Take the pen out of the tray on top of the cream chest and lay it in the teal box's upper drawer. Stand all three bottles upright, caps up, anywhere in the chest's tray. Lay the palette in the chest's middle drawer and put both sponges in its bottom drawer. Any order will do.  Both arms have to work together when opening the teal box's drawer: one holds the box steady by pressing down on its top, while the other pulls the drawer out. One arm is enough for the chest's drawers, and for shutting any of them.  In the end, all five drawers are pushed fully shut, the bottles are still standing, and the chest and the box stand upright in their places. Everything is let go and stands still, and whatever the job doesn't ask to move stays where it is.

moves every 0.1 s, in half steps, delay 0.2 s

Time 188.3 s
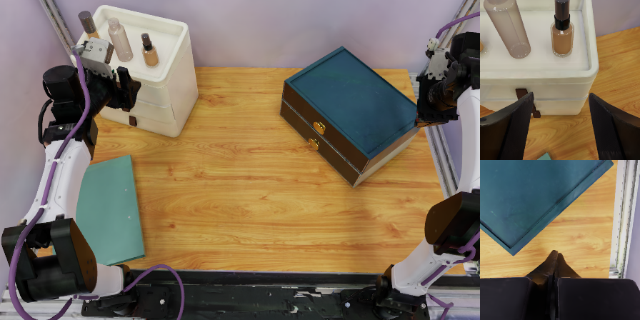C560 R599676379503588547600501493000 L430666404532521592594501467060

hold
hold
hold
hold
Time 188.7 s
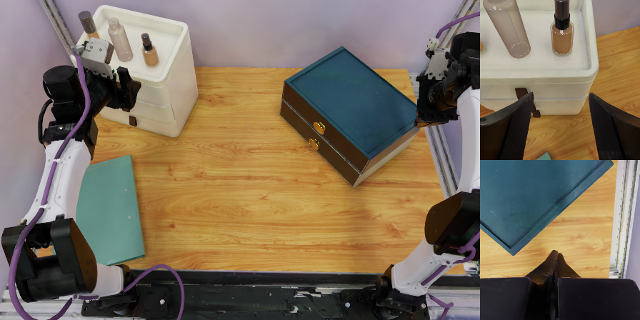C560 R599676379503588547600501493000 L430666404532521592594501467060

hold
hold
hold
hold
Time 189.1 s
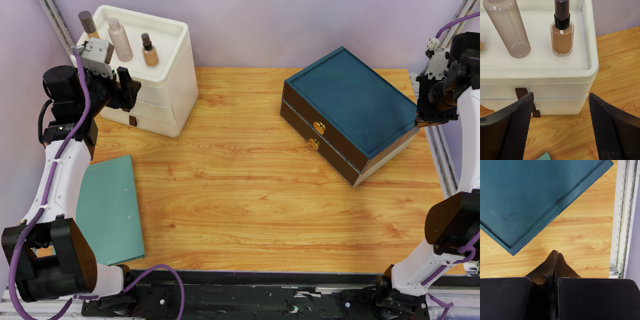C560 R599676379503588547600501493000 L430666404532521592594501467060

hold
hold
hold
hold
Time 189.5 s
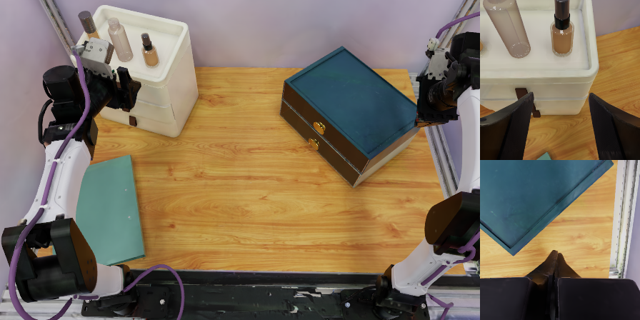C560 R599676379503588547600501493000 L430666404532521592594501467060

done
